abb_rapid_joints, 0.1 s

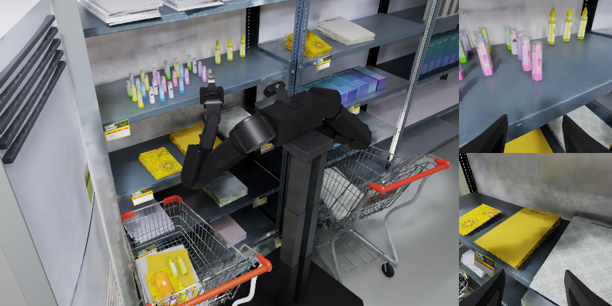R joints 12 45 22 -138 -31 -19 25, 326 -179 217, 88 42 -19, 43 -90 0, 55. L joints 39 -18 -19 137 35 17 -76, 399 88 435, 81 -57 -10, -57 -82 0, 49. Camera -904 1084 1214, 63 -53 -56, -65 -76 0
T_ROB_R: MoveAbsJ [11.5,44.8,21.6,-137.6,-31.1,-19.0,24.6], vmax, fine, tool0;
T_ROB_R: g_MoveTo 54.7;
T_ROB_L: MoveAbsJ [39.2,-17.5,-18.7,137.2,35.3,17.0,-76.3], vmax, fine, tool0;
T_ROB_L: g_MoveTo 48.8;

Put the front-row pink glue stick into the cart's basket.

T_ROB_R: g_MoveTo 55.4;
T_ROB_L: MoveAbsJ [46.5,-11.3,-27.2,130.2,24.7,21.9,-79.3], vmax, fine, tool0;
T_ROB_L: g_MoveTo 50.3;
